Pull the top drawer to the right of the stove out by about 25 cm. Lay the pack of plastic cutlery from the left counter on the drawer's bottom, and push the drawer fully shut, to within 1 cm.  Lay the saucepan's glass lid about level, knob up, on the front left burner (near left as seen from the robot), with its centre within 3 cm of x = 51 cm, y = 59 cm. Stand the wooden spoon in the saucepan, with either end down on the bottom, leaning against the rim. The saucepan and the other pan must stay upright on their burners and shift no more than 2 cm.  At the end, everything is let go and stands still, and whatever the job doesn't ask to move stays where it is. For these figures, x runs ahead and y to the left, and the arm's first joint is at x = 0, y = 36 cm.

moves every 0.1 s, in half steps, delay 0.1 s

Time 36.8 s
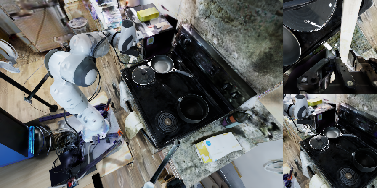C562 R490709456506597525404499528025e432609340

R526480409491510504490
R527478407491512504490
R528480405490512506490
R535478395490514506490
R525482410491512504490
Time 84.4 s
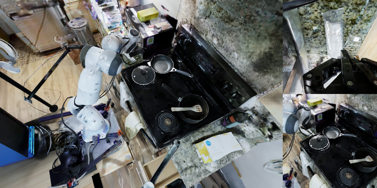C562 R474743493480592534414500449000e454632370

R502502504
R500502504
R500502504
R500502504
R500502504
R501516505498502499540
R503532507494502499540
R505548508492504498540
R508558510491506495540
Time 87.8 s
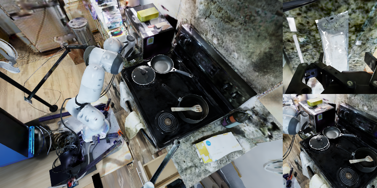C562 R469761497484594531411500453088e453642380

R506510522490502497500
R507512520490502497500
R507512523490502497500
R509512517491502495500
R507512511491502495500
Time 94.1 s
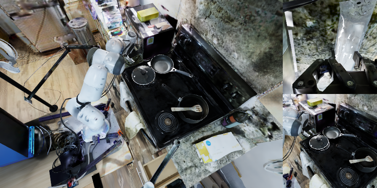C562 R469762502481595525419500442048e454647383

R502502497498498499516
R507500500501500498507
R511496502
R511496502
R508496502
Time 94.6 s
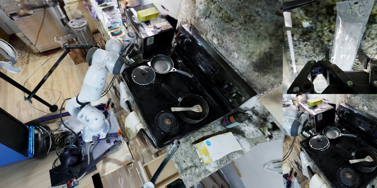C562 R468763502481595525419499441067e454647383

R506496501
R503496502
R502496501
R501496503
R499500502
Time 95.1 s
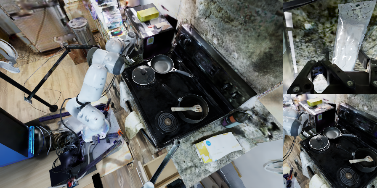C562 R469763501482595525419500442067e454647383

R500502500
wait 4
R500502500500498500460
R500502500500498500460
R500504500500498500460
R499508497500498500460
R499512497500498500460
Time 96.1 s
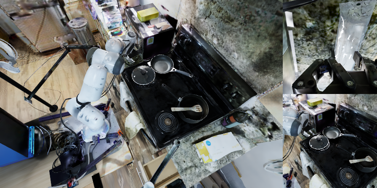C562 R469762502482595525419500442044e454647383

R499512497500498500460
R499512497500498500460
R499512497500498500460
R499512497
R499512497
R499512497
R499512497
R499512497
R499512497
R499512497
R499512497
R499512497
R499512497
R499512497
R499512497
R499512497
R499512497
R499512497
R499512497
R499512497
R499512497500498500525
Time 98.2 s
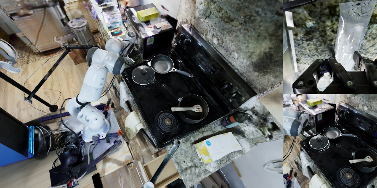C562 R469762502482595525419500442044e454647383

R499512497500498500525
R499512497500498500525
R498510496497498501518
R496506500497500501509
R497502501
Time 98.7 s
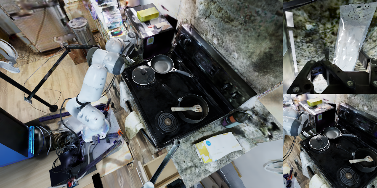C562 R470763501482595526419501441068e454647383

R496502502
R496502502
R497502501
R497502501
R497502501
R497502501
R497502501
R494500506
R491498511
R490498513
R485498517
R482498522
R481500524
R485500521
R500500500500500500500
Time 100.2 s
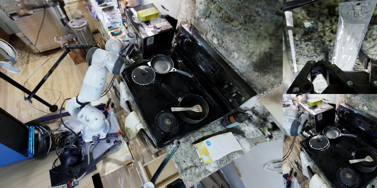C562 R469763502482595526419501441068e454647383

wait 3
R500492500
R500486500
R497486505
R494486510
R491486515
R488486521
R488492521
R490498520499500502500
R493498519
R496496519
R496496519
R496496519
R496496519499502502460
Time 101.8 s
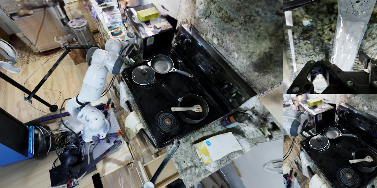C562 R468763502482595526420501441068e453647383

R496496519499502502460
R495496516497502501460
R500500500500500500460
R500500500500500500460
R501500498500500500460
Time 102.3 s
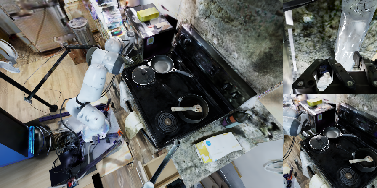C562 R467762503482595526420501440045e453647383

R501500498500500500460
R502476497500500500460
R506450494
R514424480503506502490
R523398469506510506490
R531378451508514510490
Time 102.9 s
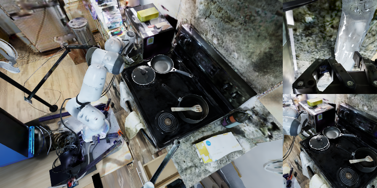C562 R469760503482595527419502441045e453646382

R532370438512516512490
R519396444508512510490
R505426456506506506490
R490454473
R480468486
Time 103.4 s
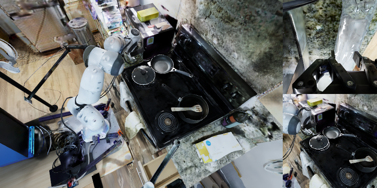C562 R476746496480593532415500447045e455636374

R482472494
R489470496
R495468497
R500474496
R502486497
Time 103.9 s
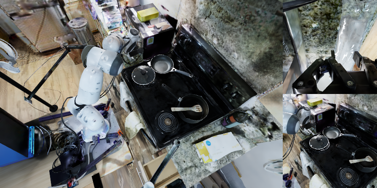C562 R473743495479592533415500447045e454633372

R501496498
R500504500
R499506502
R500506504
R501504505
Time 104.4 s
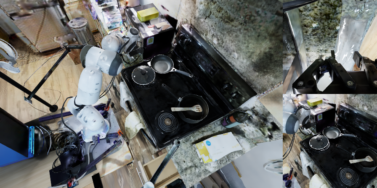C562 R473742494480592533415500447045e454632370

R501502505
R501502505
R501502505
R501502505
R501502505
R508466479500508500490
R515428451501514498490
R526398418499522495490
R530378387493530491490
R531378362487536487490
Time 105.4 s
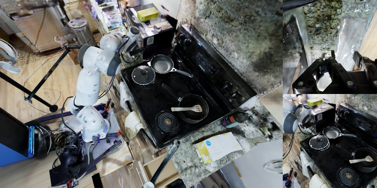C562 R477735491482592536412502452045e452628366

R516414384486528489490
R515424374481530489490
R522430362478534487490
R534426346474540485490
R526440374478532487490
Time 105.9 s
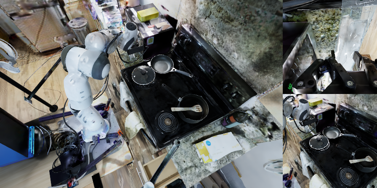C562 R482719475493594534406505468045e442615352

R522446381479528488490
R520452388479528488490
R525456384478530487490
R521464403481524489490
R523462399483524490490
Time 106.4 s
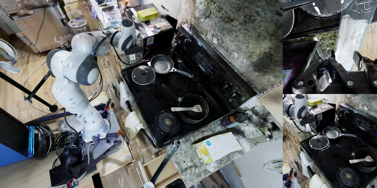C562 R486710459504597526402509481045e433609342

R526462394480526490490
R529458385478530489490
R525464403481526489490
R524462400481526489490
R524462393481528489490
